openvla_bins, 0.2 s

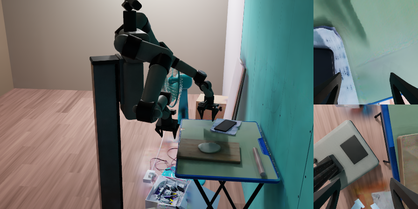R 60 162 1847, 10 81 58, 95 9 -30, 66. L 292 81 2074, -5 96 26, -86 -17 49, 66. Base. Camera 835, 0 -94 -34

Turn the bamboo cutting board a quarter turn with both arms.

128 128 128 128 128 128 188 128 128 128 128 128 128 188 130 125 124
